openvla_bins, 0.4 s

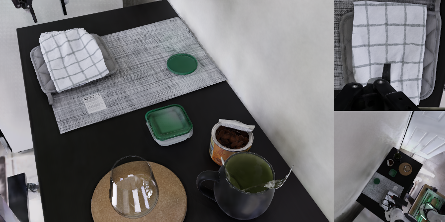R -266 -219 787, 2 67 74, -90 33 -28, 59. Camera 621, 0 -68 -73

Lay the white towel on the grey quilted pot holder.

128 128 128 128 128 128 179
